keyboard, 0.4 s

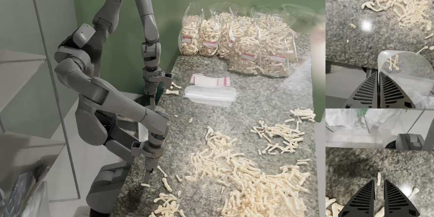R -73 1431 1241, -17 99 3, 20 0 98, 26. L -49 1278 1573, 0 100 1, -5 1 -100, 4. Camera 1481, 0 63 77, 100 0 0

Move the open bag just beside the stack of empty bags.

R> z2 L> d11 r17 w9 k1 q3 l1 x4
